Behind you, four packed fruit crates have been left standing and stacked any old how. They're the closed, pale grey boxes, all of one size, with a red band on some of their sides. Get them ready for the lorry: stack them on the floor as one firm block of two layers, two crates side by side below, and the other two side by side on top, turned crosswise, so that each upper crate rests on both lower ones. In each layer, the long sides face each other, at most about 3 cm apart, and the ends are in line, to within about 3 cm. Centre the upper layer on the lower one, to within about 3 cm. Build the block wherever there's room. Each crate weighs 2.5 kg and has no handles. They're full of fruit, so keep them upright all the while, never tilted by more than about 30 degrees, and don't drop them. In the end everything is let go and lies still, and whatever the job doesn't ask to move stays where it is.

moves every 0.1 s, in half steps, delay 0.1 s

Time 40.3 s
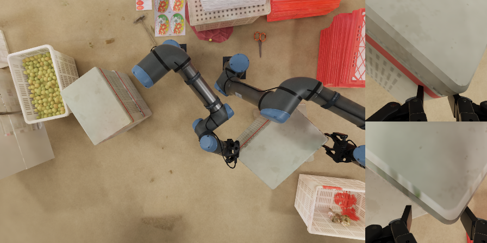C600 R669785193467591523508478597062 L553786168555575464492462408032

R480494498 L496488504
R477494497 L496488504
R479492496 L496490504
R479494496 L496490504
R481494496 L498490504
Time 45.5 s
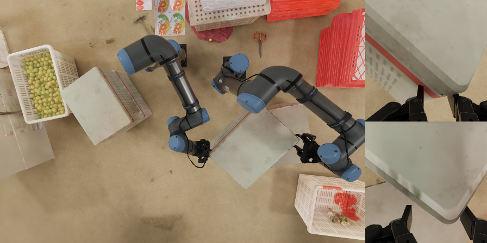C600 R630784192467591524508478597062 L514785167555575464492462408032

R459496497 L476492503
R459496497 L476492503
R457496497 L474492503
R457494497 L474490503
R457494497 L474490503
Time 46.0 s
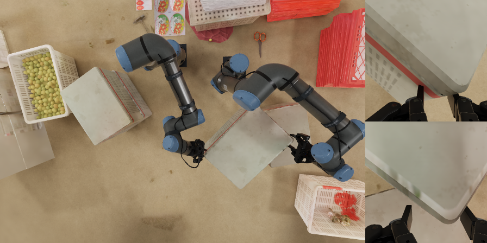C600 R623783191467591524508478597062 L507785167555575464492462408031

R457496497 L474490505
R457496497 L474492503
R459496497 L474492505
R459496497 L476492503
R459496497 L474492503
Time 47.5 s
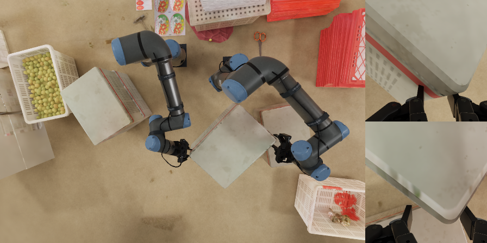C600 R602784191467591524508478597062 L485785166555575464492462408031

R460504499 L474500505
R460508499 L476502505
R460510501 L476504505
R462508500 L478506504500500498490
R464512502 L480510504
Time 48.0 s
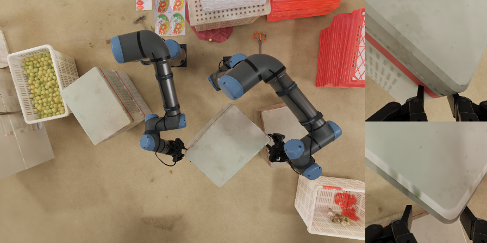C600 R595786191467591524508478597061 L478787167555575464492462408031

R468516502 L484516504
R468520504 L485518506
R470520501 L487518506
R472522503 L489520505
R476524503 L493524507
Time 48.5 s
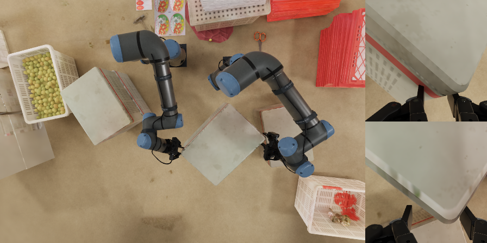C600 R590791191467591524508478597061 L473792168555575464491462408031

R478526504 L495526507
R478526504 L495524507
R480526504 L497524506
R482528504 L497526506
R482528504 L499528506
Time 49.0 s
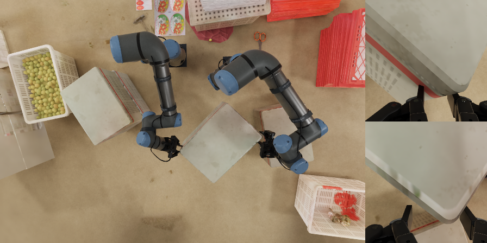C600 R587798193467591524508478597061 L471799169555575464491462408031

R482528504 L499526506
R484526504 L499526508
R484528504 L499526508
R484530504 L501528508
R484528504 L501526506
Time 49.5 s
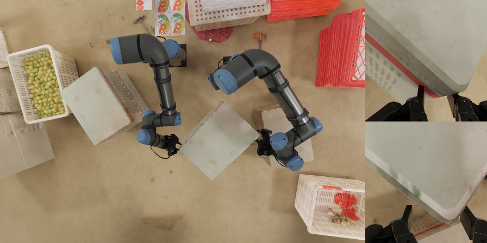C600 R585805194467591524508478597061 L469806170555575464491462408031

R487528506 L501526506
R487528506 L501526506
R487530506 L501528508
R486528504 L501528508
R486528504 L501528508
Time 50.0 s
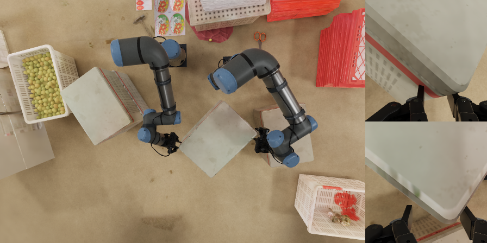C600 R584812195467591524508478597061 L468813171555575464491462408031

R486528504 L501528506
R487530506 L503528506
R487530506 L503526506
R487530506 L501528508
R486530504 L501528508
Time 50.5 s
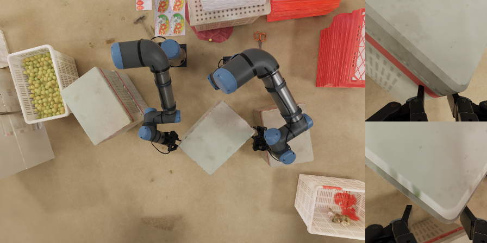C600 R583819196468592524508478597061 L466820173555575464491462408031

R488530503 L501528508
R488530503 L503526506
R489532505 L503528508
R489532505 L503528508
R487534506 L501530508
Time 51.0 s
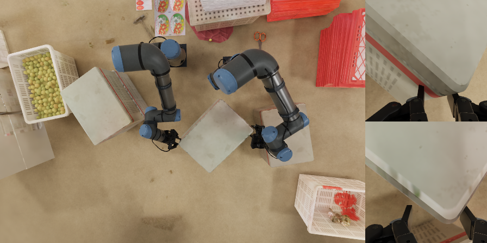C600 R582826197468592523508478597061 L465827174555575464491462408031

R489530505 L503526506
R489532505 L503528506
R489532505 L503528508
R489534505 L501528508
R489530505 L501526508
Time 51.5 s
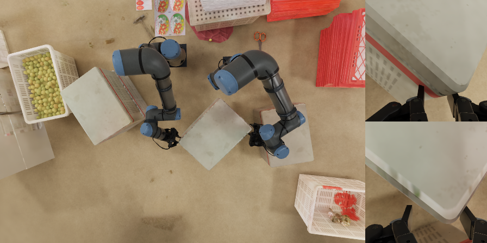C600 R581833199468592523508478597061 L464834175555575464491462408030

R490518501 L504516504
R490518501 L504514504
R490518501 L504514504
R488524503 L503518506
R488520503 L503518506
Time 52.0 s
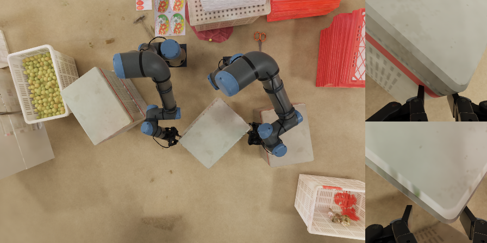C600 R580837199468592523508478597061 L464839176555575464491462408030

R490520503 L503516506
R490516503 L504514504
R490514503 L504508504
R492512501 L506508503
R492512501 L506506503
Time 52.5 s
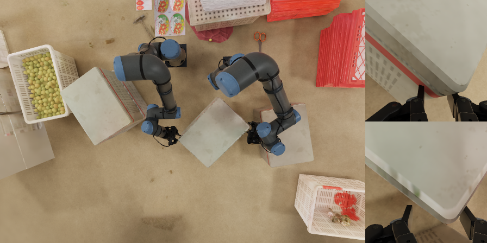C600 R580841200468592523508478597061 L463842177555575464491462408030

R492512501 L506508501
R492510501 L506506501
R490510501 L506506503
R492510501 L506506503
R492510501 L506504503
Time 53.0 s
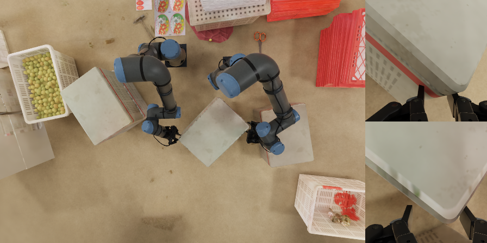C600 R580843200468592523508478597061 L463845177555575464491462408030

R492508501 L506504501
R492506501 L506502501
R492506501 L506502501
R492506501 L506502501
R492506501 L506502501
